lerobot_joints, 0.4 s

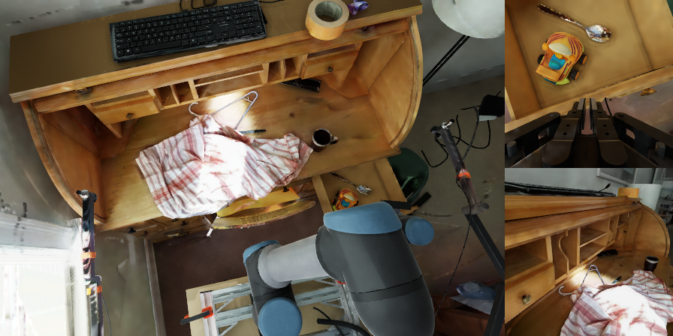R joints -271 -68 131 -158 -75 -70, 191 -461 183, 25 -8 -96, -35 -94 -1, 7. Camera 153 36 1260, 32 -9 -94, -26 -96 0
{"j1.pos": -270.7, "j2.pos": -67.5, "j3.pos": 130.7, "j4.pos": -157.9, "j5.pos": -75.4, "j6.pos": -69.8, "grip.pos": 8}

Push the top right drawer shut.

{"j1.pos": -276.2, "j2.pos": -64.4, "j3.pos": 128.2, "j4.pos": -155.6, "j5.pos": -70.4, "j6.pos": -82.9, "grip.pos": 0}
